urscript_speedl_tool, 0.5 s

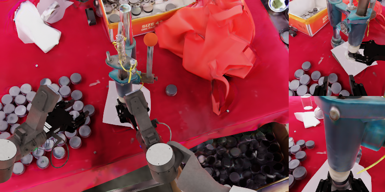R -52 1012 453, -38 41 83, 91 -1 42, 34. L -179 942 394, 54 52 66, 77 0 -63, 45. Camera 1072, 0 91 42, 100 0 0

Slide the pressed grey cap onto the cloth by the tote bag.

speedl(in_tool([-0.030, 0.044, -0.085, -0.04, -0.01, 0.02]), a=5) # right
rq_move(255) # right
speedl(in_tool([0.000, 0.000, 0.000, 0.00, 0.00, 0.00]), a=5) # left
rq_move(87) # left
